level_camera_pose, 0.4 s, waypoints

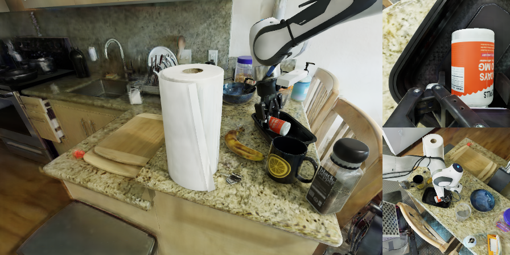R 290 360 599, 21 95 -23, -75 1 -66, 66. Camera 388, -2 52 85, 100 3 0
R573590400521595477425501434066

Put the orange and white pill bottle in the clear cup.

R572590400521595477425501434035
